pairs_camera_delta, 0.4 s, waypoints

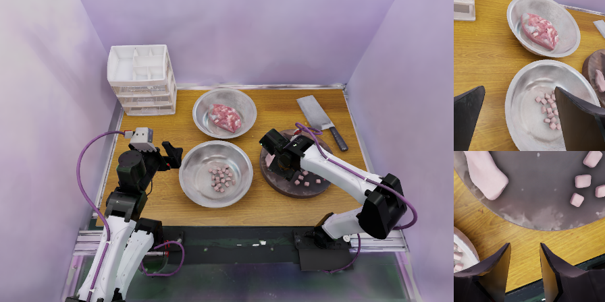R 197 79 923, 18 13 98, 86 47 -22, 34. L -196 -6 830, 24 -69 68, 94 -1 -34, 86. Camera 965, 0 -50 -87

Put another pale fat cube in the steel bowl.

R: position x=+73 y=+20 z=+30 rotation rx=-2.2 ry=+10.0 rz=+11.9 grip=-1 | L: position x=+0 y=+0 z=+0 rotation rx=+0.1 ry=+0.1 rz=+0.1
